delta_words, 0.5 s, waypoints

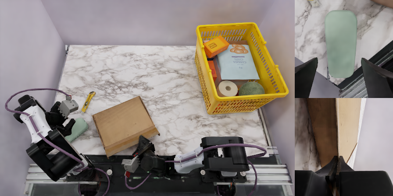R -33 907 275, -62 37 69, -16 -92 35, 2. L -379 876 326, 34 89 31, 68 -1 -73, 80. Camera 983, 0 88 48, 100 0 0

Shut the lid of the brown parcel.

R right 4 away 3 tipnear 1 cw 1 close 1 L down 1 tipaway 0 open 1
